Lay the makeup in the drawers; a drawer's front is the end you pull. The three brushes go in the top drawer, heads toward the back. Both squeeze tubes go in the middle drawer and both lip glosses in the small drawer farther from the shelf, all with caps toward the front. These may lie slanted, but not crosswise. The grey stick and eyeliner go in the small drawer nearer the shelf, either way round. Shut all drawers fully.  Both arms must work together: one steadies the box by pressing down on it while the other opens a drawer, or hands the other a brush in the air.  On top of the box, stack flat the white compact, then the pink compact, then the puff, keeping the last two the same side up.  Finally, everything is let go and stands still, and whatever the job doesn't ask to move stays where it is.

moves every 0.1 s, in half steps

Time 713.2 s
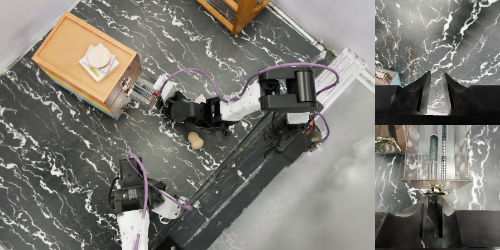C577 R476812337425548546551499586018 L465796271511598514470517406022

R439460543519500537500
R443452539515500530500
R446450533510500524500
R447450532508500520500
R452456528505498517500
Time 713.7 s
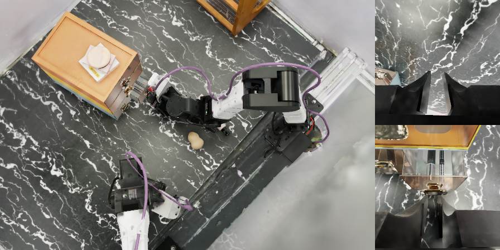C577 R469811342422539549552498585018 L465796271511598514470517406022

R460462522504498516500
R466468517504496513500
R467472515504496513500
R467474515503494511500
R467474515503494511500
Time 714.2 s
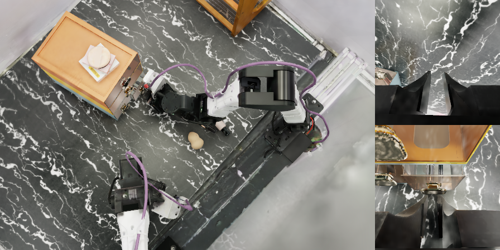C577 R465810345422538550553498585018 L465796271511598514470517406022

R473472512503494511500
R479472510503494511500
R482474507503494511500
R482474507503494511500
R482474507503496511500
R482474507503496511500
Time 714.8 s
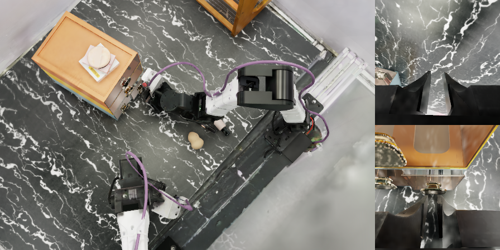C577 R464809345421537549553498585018 L465796271511598514470517406022

R483476505501496510500
R487480504501496507500
R492488500
R496494499
R496494499
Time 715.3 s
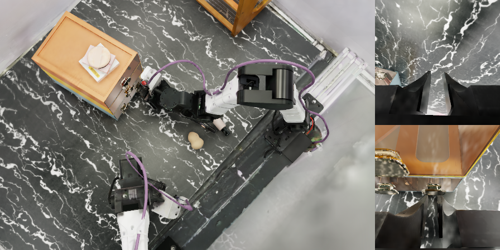C577 R463807346420534549551499586018 L465796271511598514470517406022

R496494499
R497494500
R497494500
R497494500
R497494500
R497494500
R497494500
R497494500
R497494500
R497494500
R497494500
R497494500
R497494500
R497494500
R524494485500500503540
R548494469500500503540
R553470454496502496535
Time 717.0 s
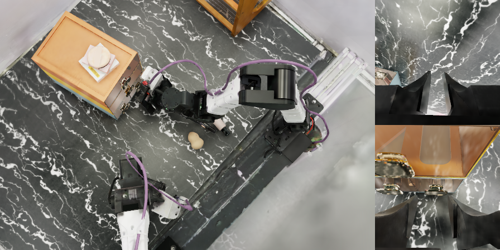C577 R463804345418532547550501587057 L465796271511598514470517406022

R554456444493504484508
R529448447489504472505
R513454459489506460500
R510484476489508455500
R526520483491508448500
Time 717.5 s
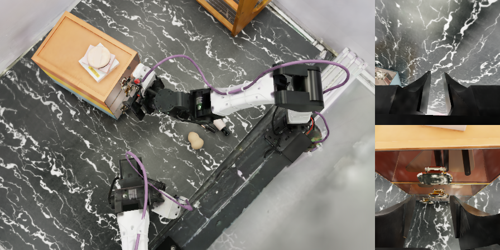C577 R457781336416531543548509587063 L465796271511598514470517406022

R548562489495508449500
R554574492499506453500
R552576494500506463500
R547564496502504470500
R538554496502504476500
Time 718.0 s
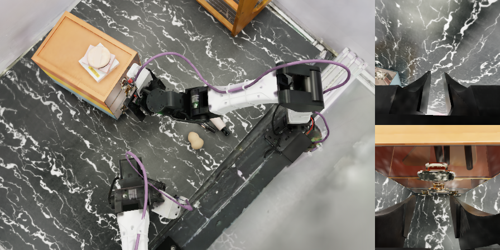C577 R459783335420543543550505587063 L465796271511598514470517406022

R535550496503504477500
R534546498503504480500
R530540502503504483500
R524532505502504487500
R518526507502504490500
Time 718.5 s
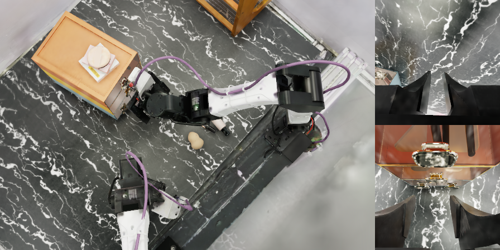C577 R462787334425548545551501586063 L465796271511598514470517406022

R510516504
R504508501
R500502500
hold
R496498499
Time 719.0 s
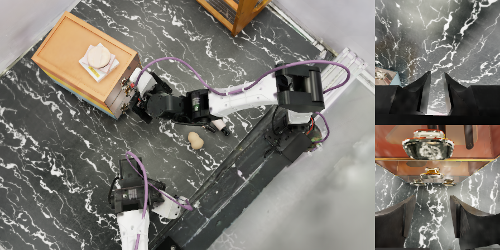C577 R464789335426550546552499585063 L465796271511598514470517406022

R496498499
R496498499
R496498499
R496498499
R496498499
R496498499
R496498499
R496498499
R496498499
R496498499
R496496499
R496496499
R497494500
R497496500
R484494507
R473494512
R474494514
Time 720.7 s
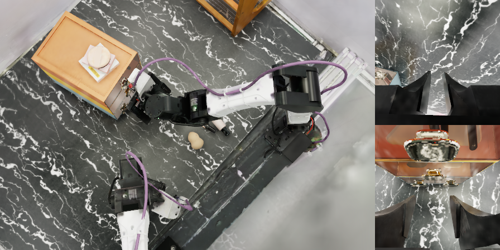C577 R462790334426550546552499585063 L465796271511598514470517406022

R473492518
R474490520
R473488521
R473490518
R483494514
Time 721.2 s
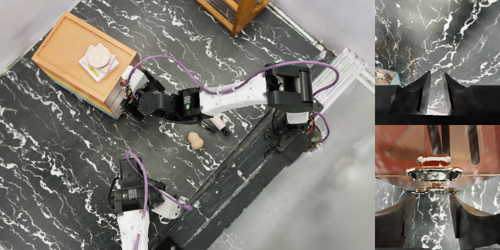C577 R458790336426549547553500585063 L465796271511598514470517406022

R483494511500494500500
R483494514500494500500
R479492515501494501500
R480490514
R486490511
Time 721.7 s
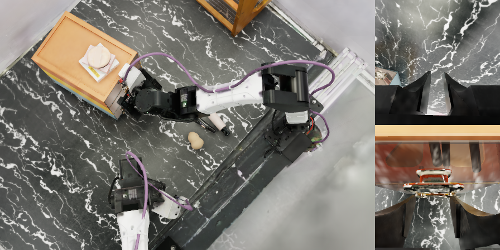C577 R456790338426549546553500585063 L465796271511598514470517406022

R489490508
R490490507
R490490507
R490490507
R493490507
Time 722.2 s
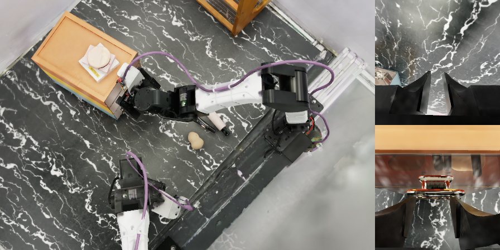C577 R455789338425549545552500586063 L465796271511598514470517406022

R497494506
hold
hold
hold
hold
hold
